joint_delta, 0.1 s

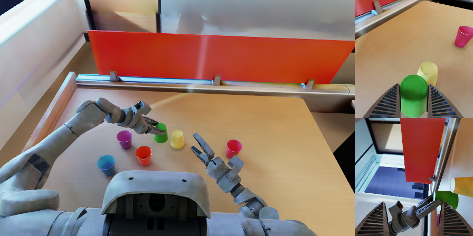R joints -75 1 21 -106 77 -57 28, 473 -100 201, 77 63 11, 14 0 -99, 106. L joints 14 46 42 -97 -30 46 -39, 606 63 124, 35 -61 -71, -86 -50 1, 54. Camera -84 -17 959, 68 0 -74, 3 -100 3

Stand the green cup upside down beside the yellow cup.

R500500500500500500500501 L526475497542538456494494
